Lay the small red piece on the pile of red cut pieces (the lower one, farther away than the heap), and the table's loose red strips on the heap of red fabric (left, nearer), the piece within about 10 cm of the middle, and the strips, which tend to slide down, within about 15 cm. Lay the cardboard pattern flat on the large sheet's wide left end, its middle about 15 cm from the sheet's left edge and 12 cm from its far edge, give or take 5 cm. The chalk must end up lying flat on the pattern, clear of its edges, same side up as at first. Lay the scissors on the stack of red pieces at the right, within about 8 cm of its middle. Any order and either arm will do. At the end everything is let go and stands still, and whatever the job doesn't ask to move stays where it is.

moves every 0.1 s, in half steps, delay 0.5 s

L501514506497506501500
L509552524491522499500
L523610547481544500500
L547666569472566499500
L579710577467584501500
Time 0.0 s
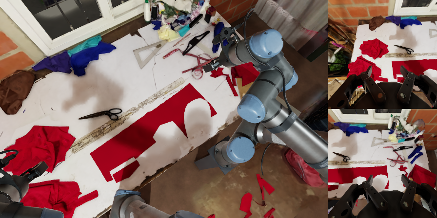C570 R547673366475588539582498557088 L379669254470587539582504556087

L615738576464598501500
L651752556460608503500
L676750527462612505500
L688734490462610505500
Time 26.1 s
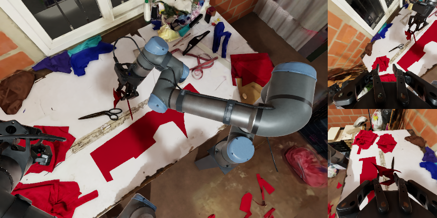C570 R434697333442576470452498588046 L405623272466581548588545487044

R346564343494488506490
R375570342494488506490
R385578325494488506490
R364604267492486505490
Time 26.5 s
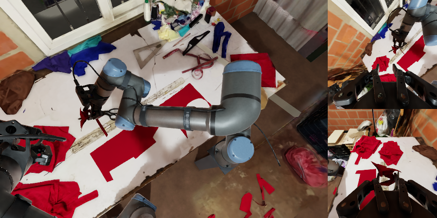C570 R404704314442574465446498584046 L405623272466581548588545487044

R404592302493490503490
R437572348495492504490
R465546405496494502490
R485520460
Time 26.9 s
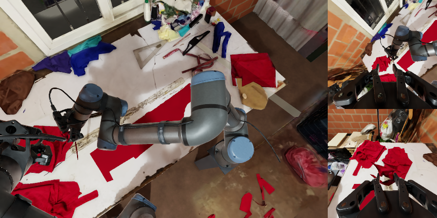C570 R375719280443570457439499579046 L405623272466581548588545487044

R496504491
hold
hold
hold
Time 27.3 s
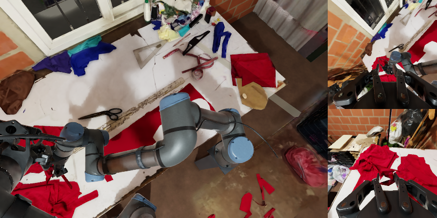C570 R361733250444567452435500576046 L405623272466581548588545487044

hold
hold
R493502493
R473508476
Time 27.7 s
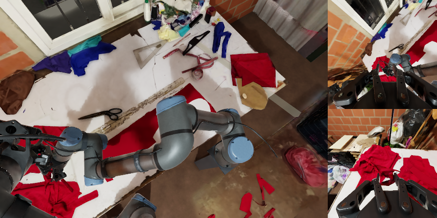C570 R361733249444567451434500575046 L405623272466581548588545487044

R446516450499496502490
R426526426
R417536406499494502490
R417542392499494502490
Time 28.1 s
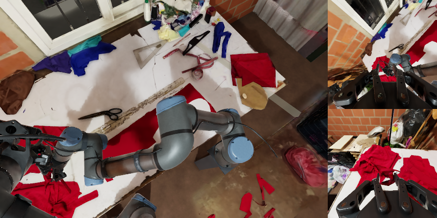C570 R361733249444567451434500575046 L405623272466581548588545487044

R421548385499492502490
R434552383499494502490
R450554391499494502490
R464548407
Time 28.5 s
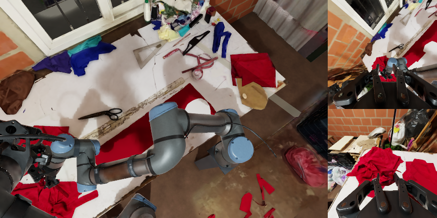C570 R347738234445566449432500573046 L405623272466581548588545487044

R478538430499496502490
R488524455
R495512481
R499504494
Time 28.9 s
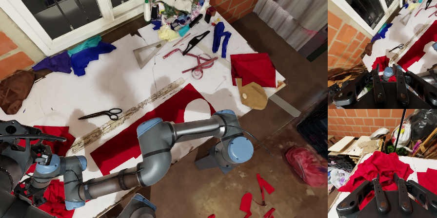C570 R336746216446565446429500571046 L405623272466581548588545487044

hold
hold
hold
R506506509502500497490
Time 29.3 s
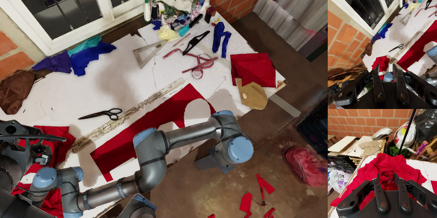C570 R333751206447564445428500569046 L405623272466581548588545487044

R514514516506500494490
R514510516505500496490
R512504519508500495490
R512506519510500492490
R510506518507500493490
R511506516510500492490
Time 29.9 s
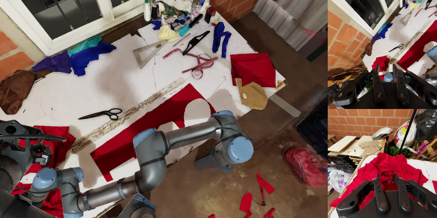C570 R335753206448566446428501569046 L405623272466581548588545487044

R513508517512500489490
R511506516514500490490
R510504511511500490490
R510502511511500490490
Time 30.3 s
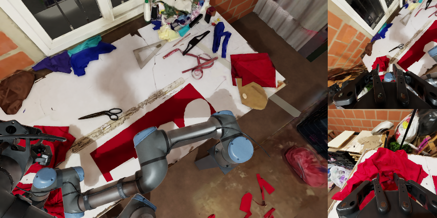C570 R337756209451571449428500569046 L405623272466581548588545487044

R513504513512500489490
R507498507509500494490
R502496504504500498514
R497490501499500502514
